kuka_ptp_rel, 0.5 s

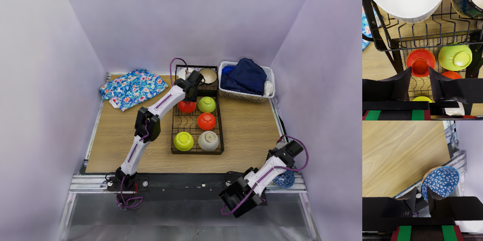R joints -55 40 28 -55 3 -28, 58 -428 56, 18 -36 -92, -48 -84 24, 30. L joints -38 137 133 -55 -19 -28, 465 -9 108, 58 -4 -82, -9 -100 -1, 50. Camera -162 36 949, 49 -1 -87, 0 -100 1

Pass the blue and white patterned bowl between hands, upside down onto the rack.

R: PTP_REL {A1 -0.18, A2 -0.26, A3 -0.16, A4 0.05, A5 -0.02, A6 0.05}
R: GRIP(0.0)
L: PTP_REL {A1 0.01, A2 0.24, A3 0.43, A4 -0.44, A5 -0.06, A6 -0.23}
L: GRIP(67.8)
